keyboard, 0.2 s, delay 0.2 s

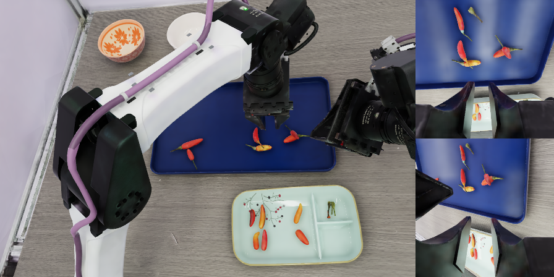R 80 604 308, -46 69 56, 78 62 -12, 27. L -11 615 354, 4 98 21, 99 -2 -10, 21. Camera 704, -18 87 46, 98 20 0

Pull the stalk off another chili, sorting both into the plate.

L> a3 f5 w11 q2
